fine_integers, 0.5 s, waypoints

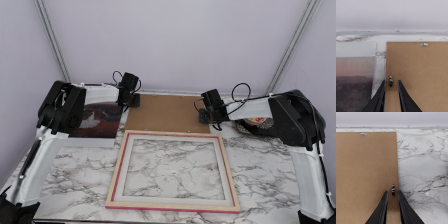R 518 -180 31, 71 1 -71, 1 -100 0, 21. L 601 195 38, 70 -2 -71, 0 -100 2, 26. Camera -167 24 640, 76 -2 -65, 1 -100 4
51849,-17959,3093,-28967,-111,-11981,2145,60061,19452,3777,28858,169,11870,2639

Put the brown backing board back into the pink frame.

52297,-18407,2499,-28979,-78,-11936,2136,60242,19873,2592,29135,128,11942,2592
